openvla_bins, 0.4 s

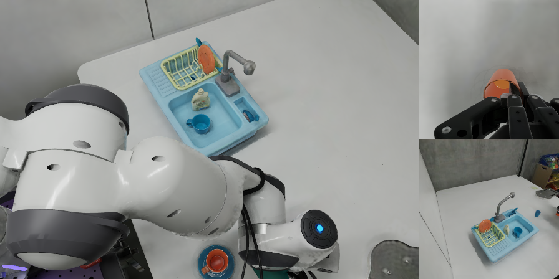R 185 324 894, -2 50 87, -53 -74 41, 6. Camera 984, 0 -49 -87

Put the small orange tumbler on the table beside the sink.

128 128 128 128 129 128 1
